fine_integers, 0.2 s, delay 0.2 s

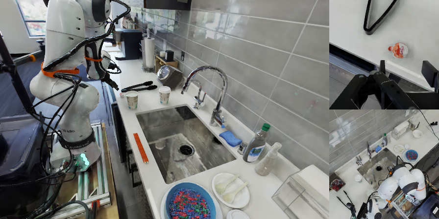R 210 528 96, 48 24 -84, 45 -89 0, 59. Camera 129 -602 657, 33 76 -56, 93 -36 5
20964,52841,9591,-28197,-6637,-8251,5854

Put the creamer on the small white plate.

22232,52803,8539,-27131,-9827,-6957,5785
